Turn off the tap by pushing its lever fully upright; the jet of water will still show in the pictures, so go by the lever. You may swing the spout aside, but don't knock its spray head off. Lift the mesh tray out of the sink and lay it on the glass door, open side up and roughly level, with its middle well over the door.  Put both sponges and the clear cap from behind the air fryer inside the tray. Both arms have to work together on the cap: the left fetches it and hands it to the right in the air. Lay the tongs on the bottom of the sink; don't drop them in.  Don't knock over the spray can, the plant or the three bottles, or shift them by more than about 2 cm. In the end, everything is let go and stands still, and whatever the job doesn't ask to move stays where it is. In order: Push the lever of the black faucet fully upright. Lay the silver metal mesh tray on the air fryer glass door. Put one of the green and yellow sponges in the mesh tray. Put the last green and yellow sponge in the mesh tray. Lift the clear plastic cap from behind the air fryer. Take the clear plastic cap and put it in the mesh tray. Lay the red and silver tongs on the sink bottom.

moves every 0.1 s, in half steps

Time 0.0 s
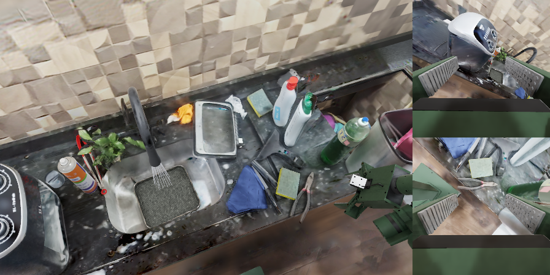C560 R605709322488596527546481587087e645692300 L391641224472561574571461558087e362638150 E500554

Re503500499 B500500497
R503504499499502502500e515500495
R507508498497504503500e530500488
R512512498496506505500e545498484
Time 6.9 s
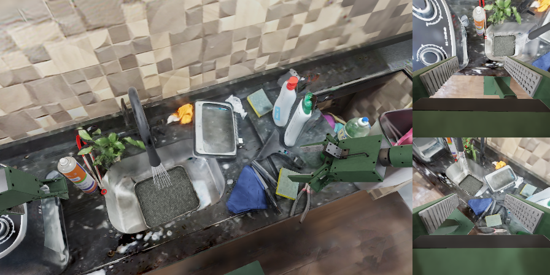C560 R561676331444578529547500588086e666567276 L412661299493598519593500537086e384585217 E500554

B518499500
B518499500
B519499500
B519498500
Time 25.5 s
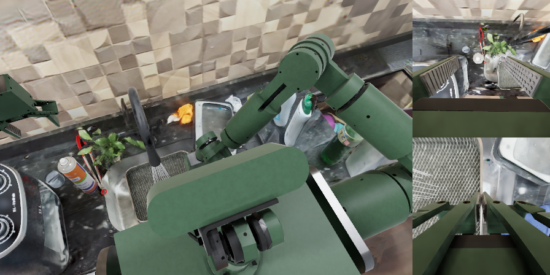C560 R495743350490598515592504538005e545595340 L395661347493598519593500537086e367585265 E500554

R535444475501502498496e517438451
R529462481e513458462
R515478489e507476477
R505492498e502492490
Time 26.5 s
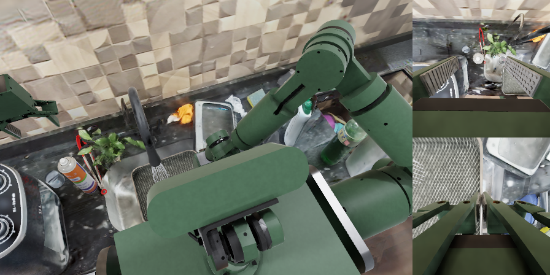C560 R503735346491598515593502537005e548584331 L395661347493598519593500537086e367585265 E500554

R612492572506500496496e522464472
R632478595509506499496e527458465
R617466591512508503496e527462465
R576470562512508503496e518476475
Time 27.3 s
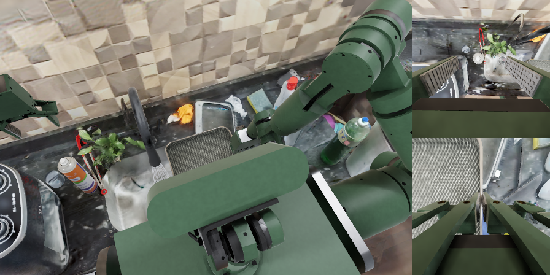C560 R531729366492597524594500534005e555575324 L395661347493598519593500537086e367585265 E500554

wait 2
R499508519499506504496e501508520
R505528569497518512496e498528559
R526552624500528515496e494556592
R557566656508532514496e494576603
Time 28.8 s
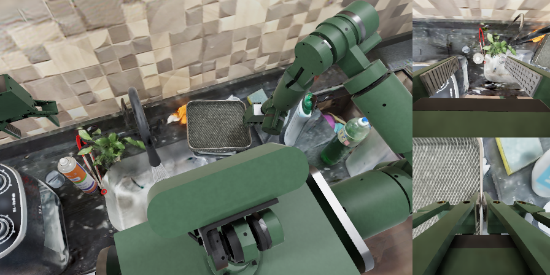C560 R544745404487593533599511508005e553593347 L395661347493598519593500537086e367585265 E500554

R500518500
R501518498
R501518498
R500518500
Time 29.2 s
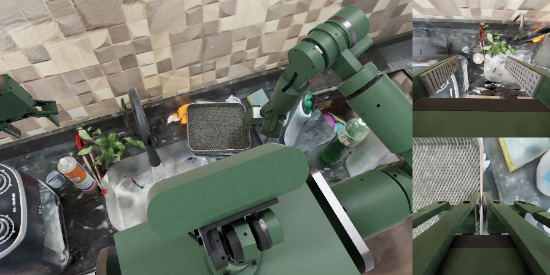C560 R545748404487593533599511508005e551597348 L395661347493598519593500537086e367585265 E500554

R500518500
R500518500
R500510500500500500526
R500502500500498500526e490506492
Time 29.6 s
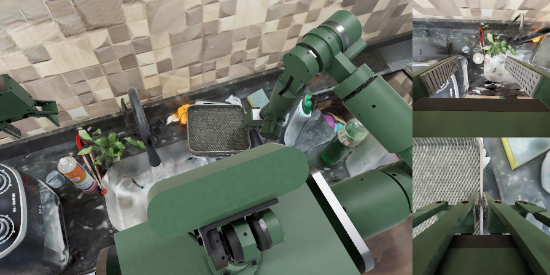C560 R544751404487593533599511508016e550599348 L395661347493598519593500537086e367585265 E500554

R500500500500498500522e492504493
R503502499501500498505
hold
hold
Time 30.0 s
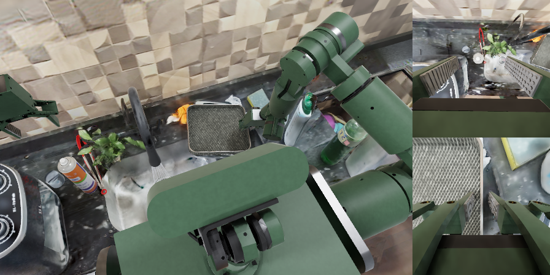C560 R545751404487593533599511508030e549600347 L395661347493598519593500537086e367585265 E500554

hold
R500490500500500500511
R500478500500500500511
R499474502500500500520
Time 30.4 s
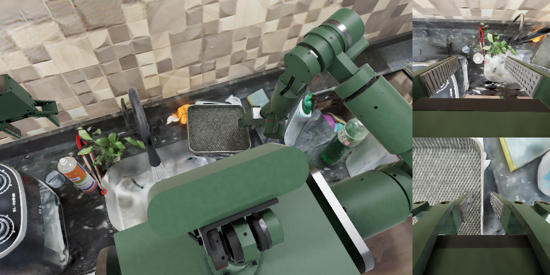C560 R545748404487593533599511509040e550597347 L395661347493598519593500537086e367585265 E500554

R500474500500500500514
R500474500500500500520
R499474502500500500513
R499474502500500500520
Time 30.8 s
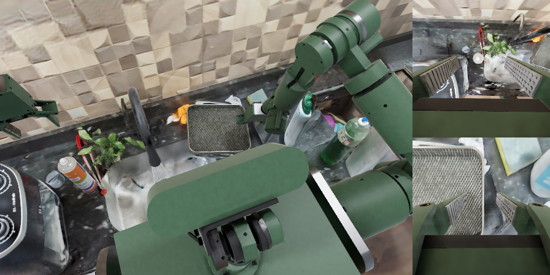C560 R545743404487594533599511509062e554591346 L395661347493598519593500537086e367585265 E500554

R500476500500500500514
R499476502502500501520
R499474502500500500514
R500484500500500500509
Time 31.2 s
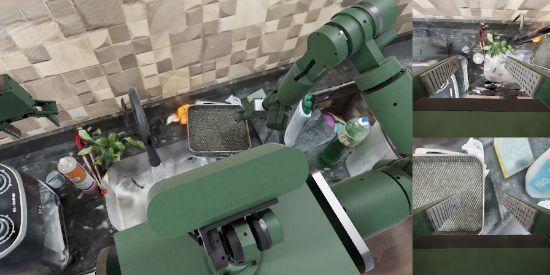C560 R544738404487594533599511508083e557587346 L395661347493598519593500537086e367585265 E500554

R499496502
hold
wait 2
R501500509e497504501
R503498536506502502500e496510505
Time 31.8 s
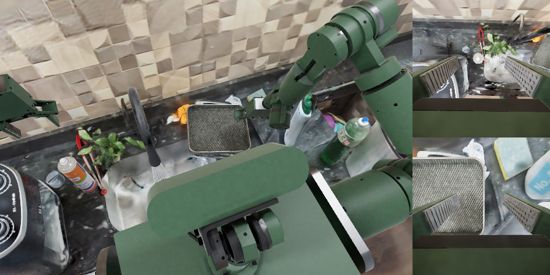C560 R544737405486593533599511508084e557587345 L395661347493598519593500537086e367585265 E500554

R508494568511504504500e494518510
R508488594515504506500e493526517
R511484614519504507500e492534520
R514478624520500510500e491544524
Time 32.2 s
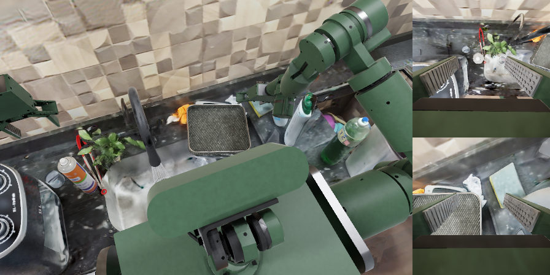C560 R546734429482587546598517508084e556594350 L395661347493598519593500537086e367585265 E500554

R513474625518496509500e490550526
R512474618517492507500e492554527
R506476605513488505500e494560528
R499482584506484502500e494564526
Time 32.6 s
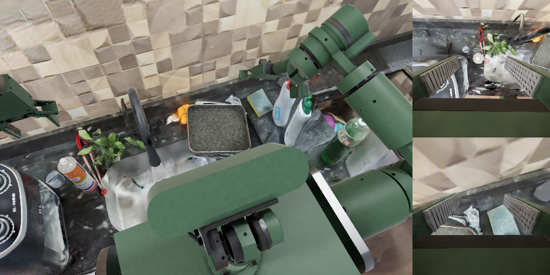C560 R547727454473580553596521517084e554606355 L395661347493598519593500537086e367585265 E500554

R496494559500478500500e497566525
R497506535493476495500e499568523
R503522508485478488500e501566520
R510534487481476484500e502564516
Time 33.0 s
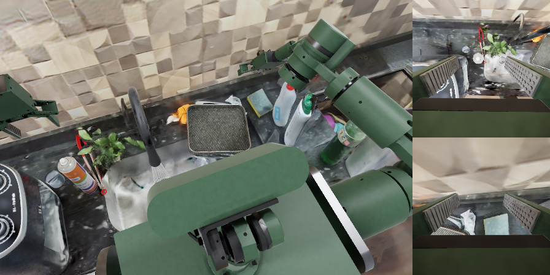C560 R547730459468585541593518533084e554620360 L395661347493598519593500537086e367585265 E500554

R519542469476478480500e505562515
R531546454473484476500e505556510
R540546447474488473500e505552509
R546542447475490471500e504546506
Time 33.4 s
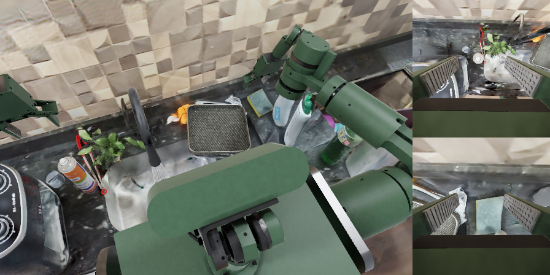C560 R554739449482596519591509541084e555631362 L395661347493598519593500537086e367585265 E500554

R545534451478494474500e506540507
R542526458483496478500e505530504
R534516468488498482500e506522502
R519508484493500491500e504514501
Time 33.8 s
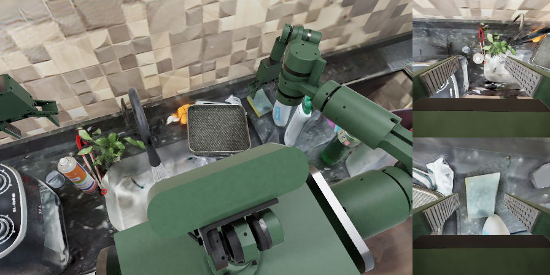C560 R562744441496600507590500543084e555637363 L395661347493598519593500537086e367585265 E500554

R505504493e504506501
hold
hold
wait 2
R500512500
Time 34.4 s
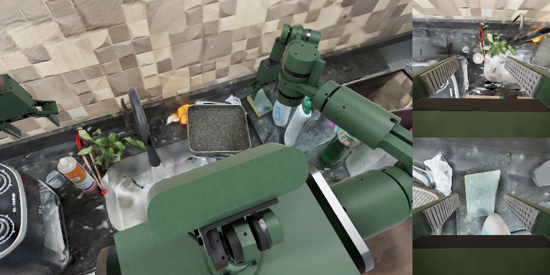C560 R562744440497600506590500543084e556638363 L395661347493598519593500537086e367585265 E500554

R499522502
R500526500
R501526498
R501526498500502500500
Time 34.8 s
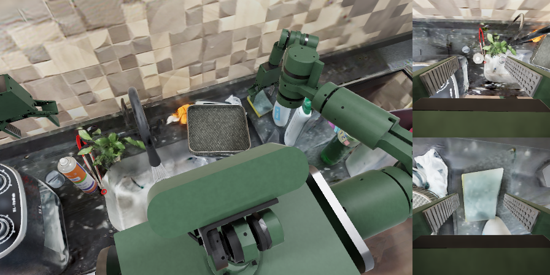C560 R562750440497600507590500543084e557641364 L395661347493598519593500537086e367585265 E500554

R500524500
R498520499
R500518500
R500518500
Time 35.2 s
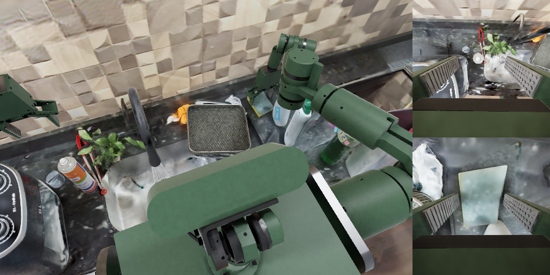C560 R562753441497600507591500542084e558643364 L395661347493598519593500537086e367585265 E500554

R500518500
R500518500
R500518500
R500510500
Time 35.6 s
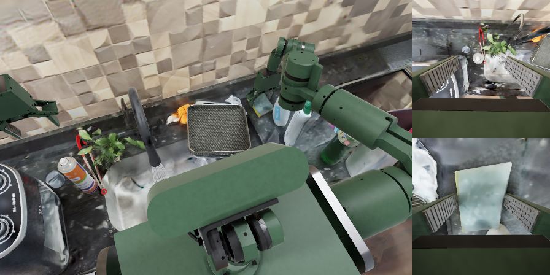C560 R562757441497600507591500542084e559646365 L395661347493598519593500537086e367585265 E500554

hold
R500498500500502500493
R500496500500502500493
R500496500500500500490
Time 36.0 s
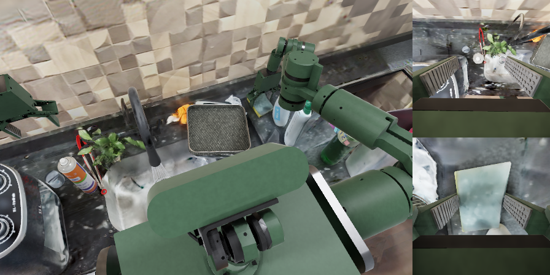C560 R562757441497600507591500542076e559645365 L395661347493598519593500537086e367585265 E500554

R500496500
R500496500500500500494
R500496500500500500495
R496488500
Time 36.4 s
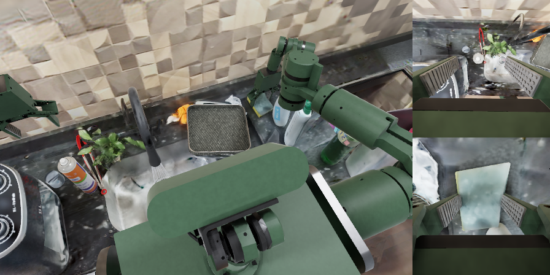C560 R562756441497600507591500542071e559645364 L395661347493598519593500537086e367585265 E500554

R493480502
R492476503
R492476503
R492476503
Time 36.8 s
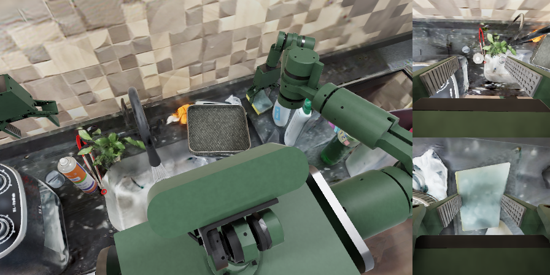C560 R561752441497600506591500542071e558643364 L395661347493598519593500537086e367585265 E500554

R492476503
R490476503
R490478503
R492478503
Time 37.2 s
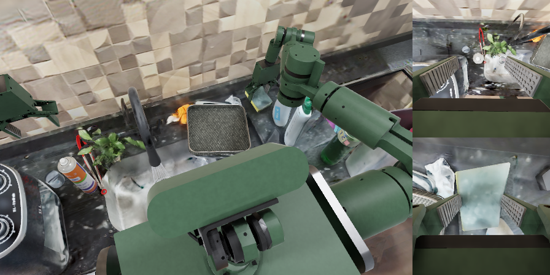C560 R559746441497600506591500542071e557640364 L395661347493598519593500537086e367585265 E500554

R492476503
R495486502
R499496502
hold
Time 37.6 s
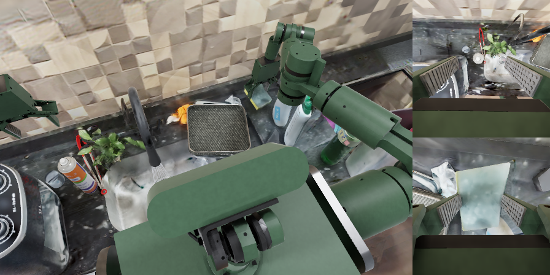C560 R558744442497600507591500542071e557639364 L395661347493598519593500537086e367585265 E500554

hold
R492494499500504500500e495494496
R467482496502512505500e482476486
R440470487506520511500e465454469
R422464469506526513500e452436453
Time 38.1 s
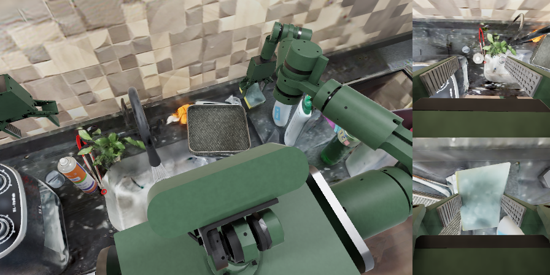C560 R549740440493599510595504531071e552632359 L395661347493598519593500537086e367585265 E500554

R410466443501528513500e450428442
R412474423500526511500e452428432
R422484407497522507500e456432427
R435492402494518504500e466444433
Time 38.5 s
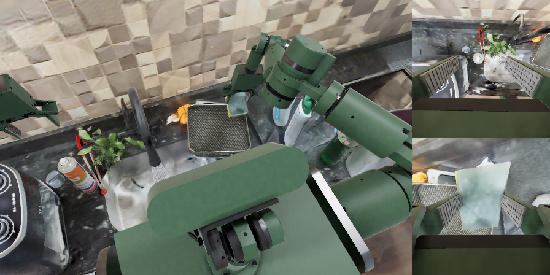C560 R532735422488599511599511512071e542617346 L395661347493598519593500537086e367585265 E500554

R456498416496512500500e476458446
R475500447e487476467
R492498482e496492488
hold
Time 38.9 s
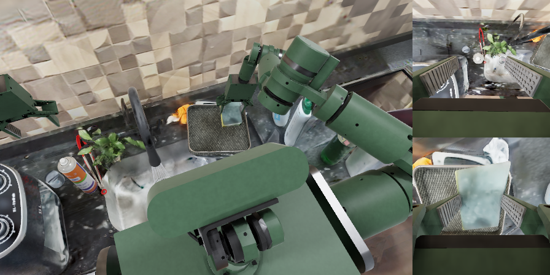C560 R527735413489599510599511508071e539612339 L395661347493598519593500537086e367585265 E500554

hold
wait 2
R500512500
R500524500
R499528497
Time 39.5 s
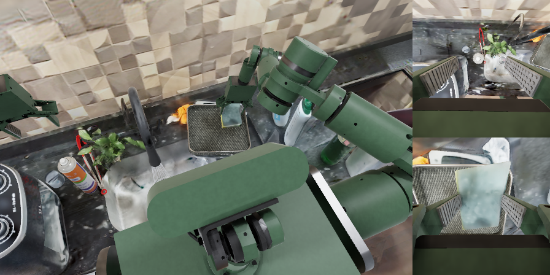C560 R527737413489599510599511508071e539613339 L395661347493598519593500537086e367585265 E500554

R499528497e513496522
R501528498e516494526
R498524499
R500526500
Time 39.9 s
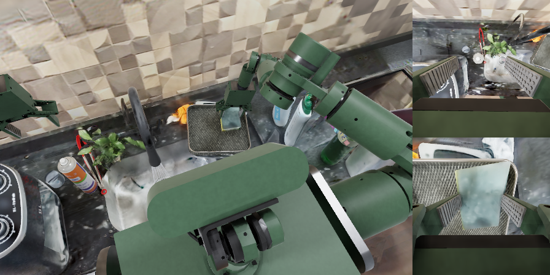C560 R527743413489599510599511508071e541613343 L395661347493598519593500537086e367585265 E500554

R500528500
R501524498e512502520
R501522498e514498520
R498518499
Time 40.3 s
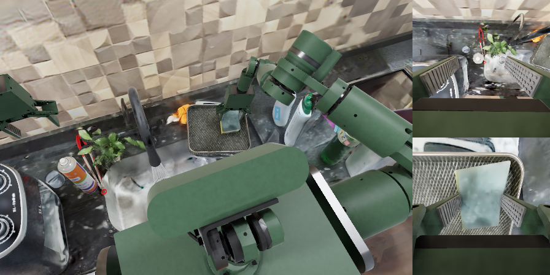C560 R527749413489599510599511509071e543615346 L395661347493598519593500537086e367585265 E500554

R501520498
R500510500498502499515
R500502500498500499515
R500502500500500500512
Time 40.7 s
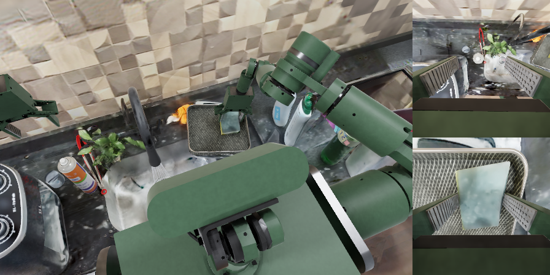C560 R527751413489599509599510508081e543616347 L395661347493598519593500537086e367585265 E500554

hold
hold
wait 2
R500488500
R500476500
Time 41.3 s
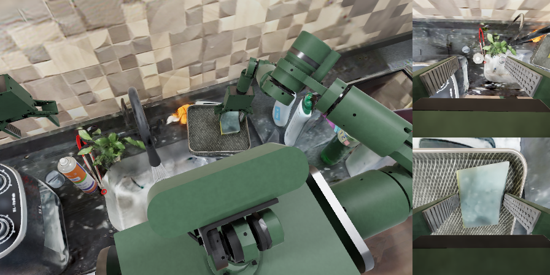C560 R527749412489599509599511508084e543615347 L395661347493598519593500537086e367585265 E500554

R499484502e509478504
R499484502e510478506
R499474502
R502472501
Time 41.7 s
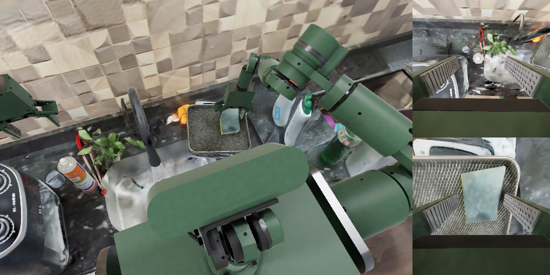C560 R527745412489599509599510508084e544611347 L395661347493598519593500537086e367585265 E500554

R500472500
R499484502
R499484502
R500476500e510474502
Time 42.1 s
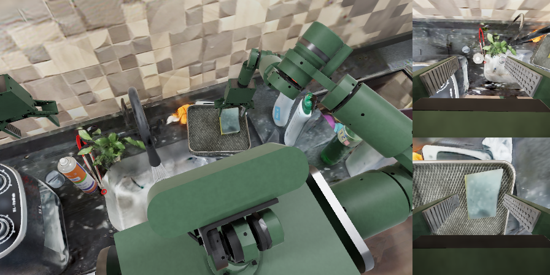C560 R527740412489599509599510508084e544608345 L395661347493598519593500537086e367585265 E500554

R499484502e513478505
R497484501
R499476502
R499484502
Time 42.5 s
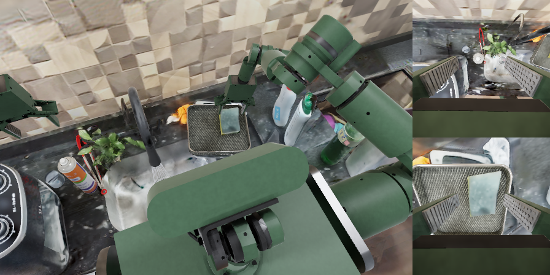C560 R527736413489599509599511508084e546605345 L395661347493598519593500537086e367585265 E500554

R500496500
hold
hold
hold
R500500500e502498501
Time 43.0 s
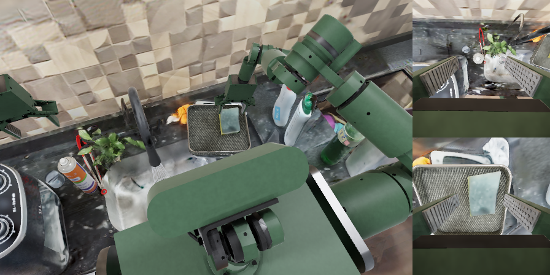C560 R527736412489599509599510508084e546604345 L395661347493598519593500537086e367585265 E500554

R503504493499500504500e503496503
R504508484496502509500e505496504
R504512478494504510500e508494507
R509514471493504512500e510492508
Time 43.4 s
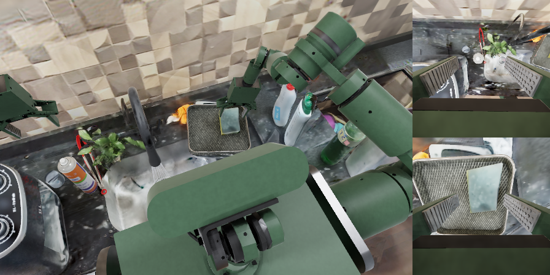C560 R528738408482598506598518506084e547603346 L395661347493598519593500537086e367585265 E500554

R513514466494506515500e512490509
R516514463494508515500e513488510
R519514462496510516500e515488510
R526514461498512516500e517488511
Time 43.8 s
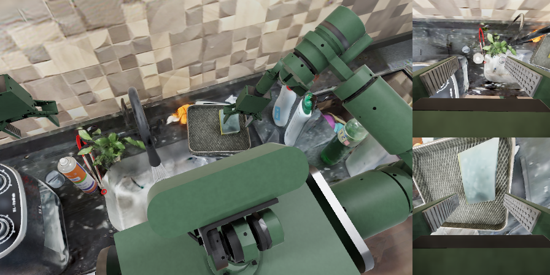C560 R532741401471595505596530499084e550601348 L395661347493598519593500537086e367585265 E500554

R534512457499512514500e518488514
R541512456500514511500e518486514
R549512453499514508500e521486512
R556512445500514504500e521486512
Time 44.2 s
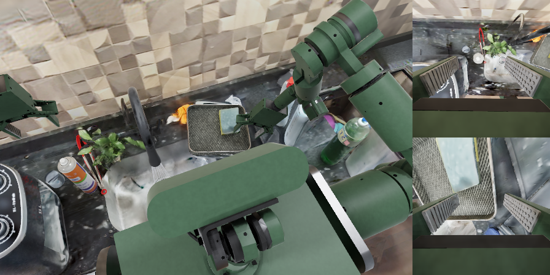C560 R542744391464593508592537489084e554598351 L395661347493598519593500537086e367585265 E500554

R565512438502516501500e522484511
R570510431499514497500e522486511
R572508425498512493500e522486511
R575504420497512490500e522484511
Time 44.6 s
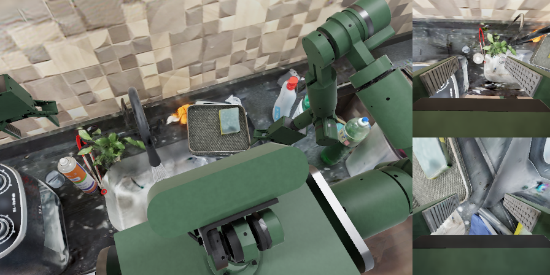C560 R558746375468594512592534479084e559594353 L395661347493598519593500537086e367585265 E500554

R573500413495510490500e520488510
R572498410495508490500e520488510
R566494414494504487500e518490509
R558492418492504486500e516488504
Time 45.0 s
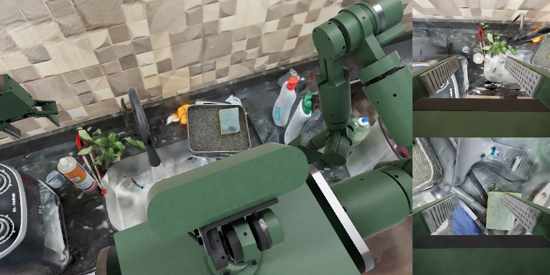C560 R573745356478597510593524473084e563592355 L395661347493598519593500537086e367585265 E500554

R548490427493502491500e513492505
R539490440494500493500e510496506
R528492455496500494500e507496503
R515496474e506496502
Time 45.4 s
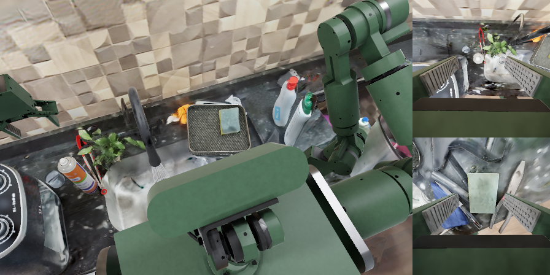C560 R581743345483598507594518472084e565591356 L395661347493598519593500537086e367585265 E500554

R502498490e503498499
R500500496
hold
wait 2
R498512499498500499500
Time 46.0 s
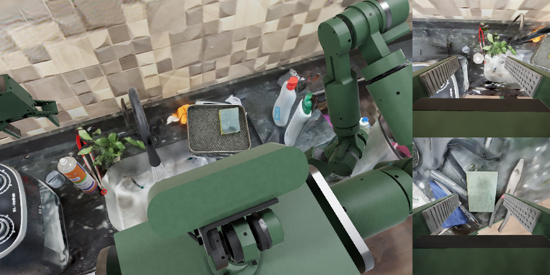C560 R581743344483598506594518472084e565592357 L395661347493598519593500537086e367585265 E500554

R496522500496500499500
R496524500496500499500
R497524501496500499500
R497524501
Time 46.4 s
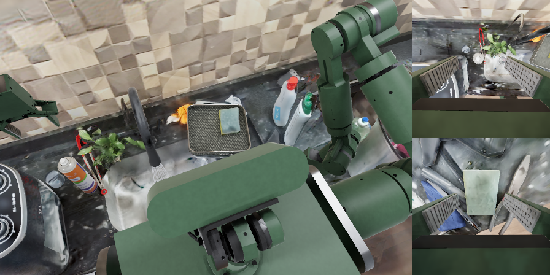C560 R581748345485599504595516472084e564595359 L395661347493598519593500537086e367585265 E500554

R496522500e482524502
R498520499
R498518499
R498516499
